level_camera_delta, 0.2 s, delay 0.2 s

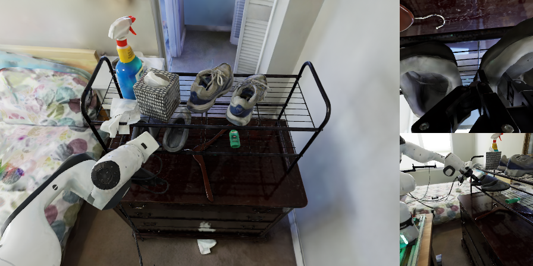R -183 700 477, 9 67 73, -99 1 12, 20. Camera 903, 1 80 60, 100 -1 0

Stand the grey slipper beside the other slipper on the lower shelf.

R500515528497506501480
